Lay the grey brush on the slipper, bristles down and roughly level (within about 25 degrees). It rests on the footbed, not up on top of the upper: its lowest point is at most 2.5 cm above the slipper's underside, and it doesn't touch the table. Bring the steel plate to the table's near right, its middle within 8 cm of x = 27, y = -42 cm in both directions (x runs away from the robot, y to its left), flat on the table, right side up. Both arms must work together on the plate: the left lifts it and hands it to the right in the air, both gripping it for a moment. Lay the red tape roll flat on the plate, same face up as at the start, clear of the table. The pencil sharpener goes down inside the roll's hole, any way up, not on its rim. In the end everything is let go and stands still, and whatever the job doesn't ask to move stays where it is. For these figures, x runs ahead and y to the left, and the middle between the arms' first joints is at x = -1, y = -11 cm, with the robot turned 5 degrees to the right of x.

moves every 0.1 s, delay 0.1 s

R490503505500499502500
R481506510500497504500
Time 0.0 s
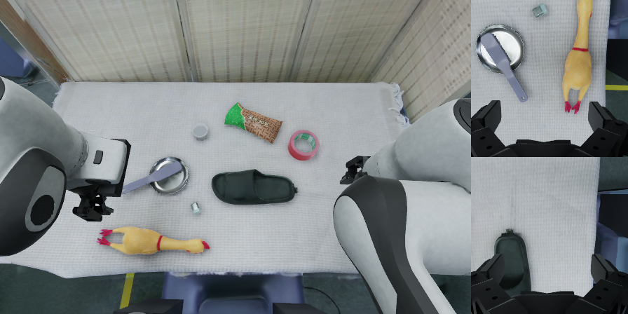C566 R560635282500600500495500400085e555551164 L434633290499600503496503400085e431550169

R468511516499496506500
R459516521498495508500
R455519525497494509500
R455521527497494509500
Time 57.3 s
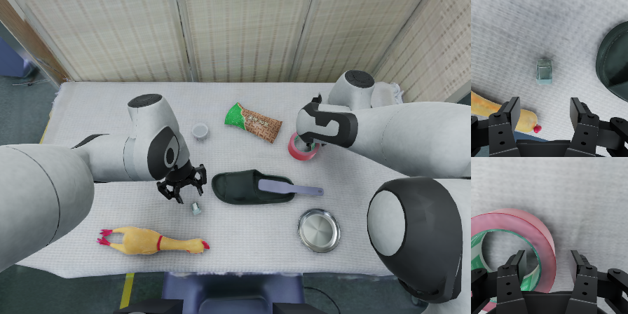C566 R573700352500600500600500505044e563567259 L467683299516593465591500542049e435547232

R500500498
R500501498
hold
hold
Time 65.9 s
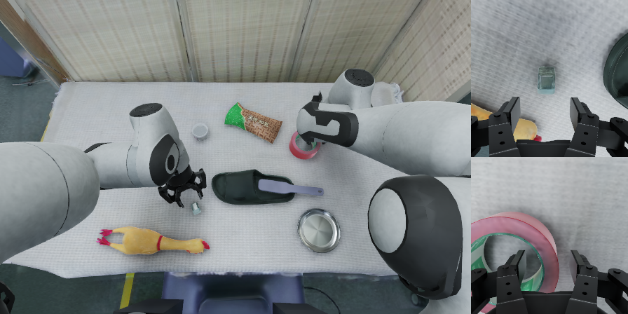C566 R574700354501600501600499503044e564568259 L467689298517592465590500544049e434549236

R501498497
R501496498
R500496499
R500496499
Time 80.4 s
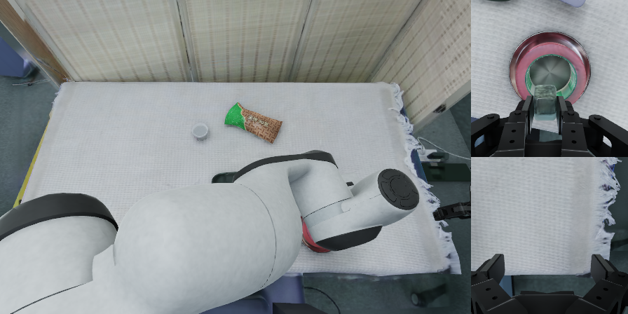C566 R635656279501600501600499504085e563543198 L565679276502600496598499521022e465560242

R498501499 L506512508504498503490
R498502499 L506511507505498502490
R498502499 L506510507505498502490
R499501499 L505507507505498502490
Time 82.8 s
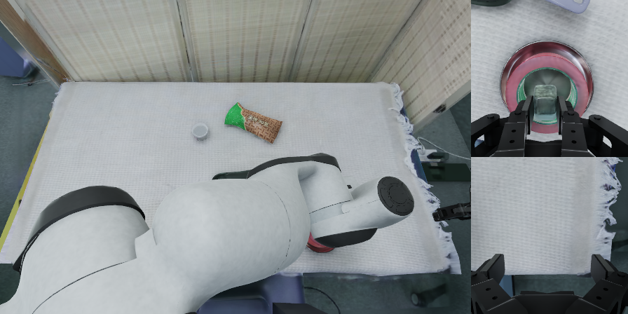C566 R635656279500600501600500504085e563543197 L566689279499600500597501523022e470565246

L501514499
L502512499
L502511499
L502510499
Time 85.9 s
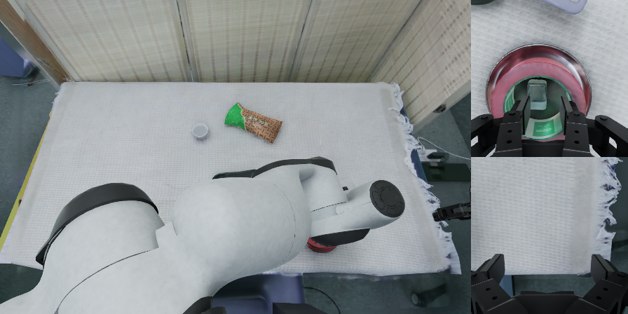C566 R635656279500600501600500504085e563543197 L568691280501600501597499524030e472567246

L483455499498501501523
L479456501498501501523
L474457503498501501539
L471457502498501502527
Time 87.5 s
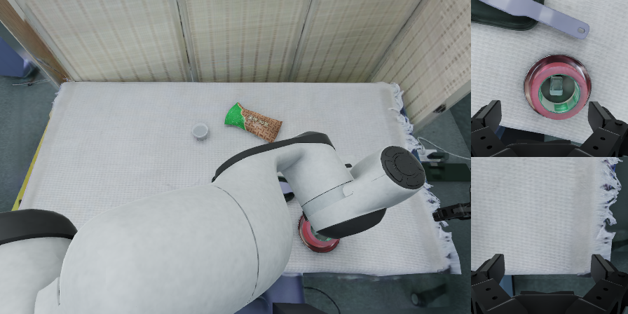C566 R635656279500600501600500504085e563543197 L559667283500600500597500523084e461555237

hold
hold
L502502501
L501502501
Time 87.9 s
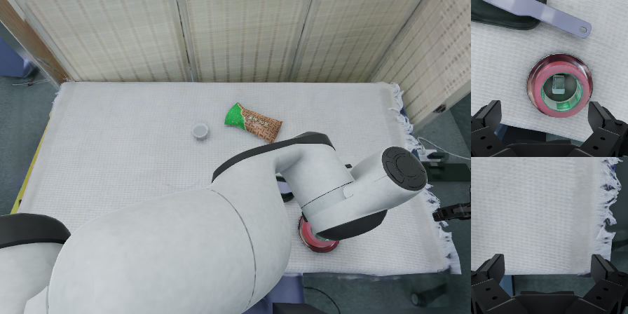C566 R635656279500600501600500504085e563543197 L558666283500600500597500523084e460554236

L502502501
L502502501
L502502501
L502502501
L502502501
L502502501
L502502501
L502501501
L502501501
L502500502
L502499502
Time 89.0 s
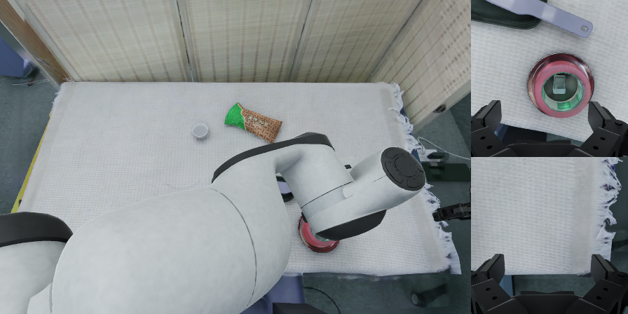C566 R635656279500600501600500504085e563543197 L558667283500600499597501523084e461554236

L502499502
L502499501
hold
hold
hold
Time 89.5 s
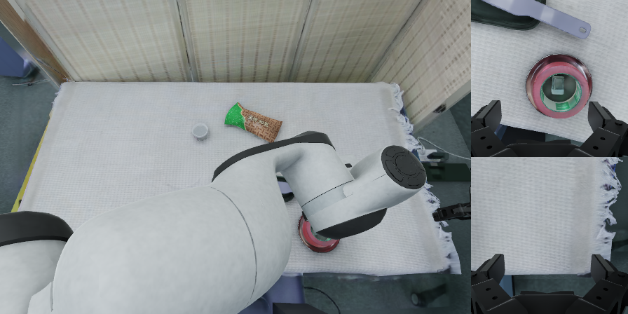C566 R635656279500600501600500504085e563543197 L559667283500600499597500523084e461554236

hold
hold
hold
hold
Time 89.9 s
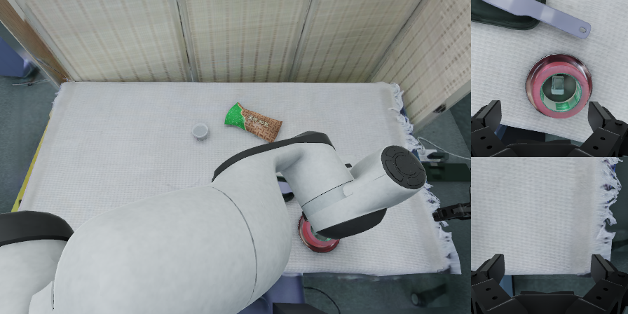C566 R635656279500600501600500504085e563543197 L559667283500600499597500523084e461554236

hold
hold
hold
hold
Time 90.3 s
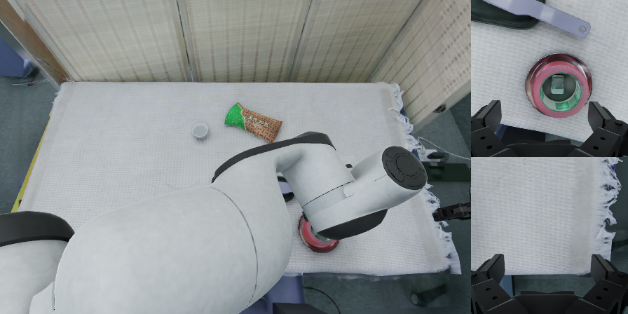C566 R635656279500600501600500504085e563543197 L559667283500600499597500523084e461555236

hold
hold
hold
hold
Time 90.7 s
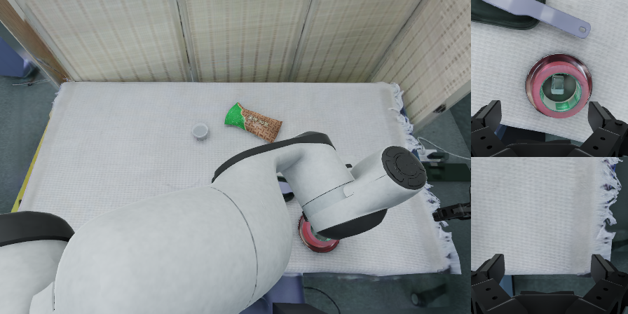C566 R635656279500600501600500504085e563543197 L559667283500600499597500523084e461555236

done
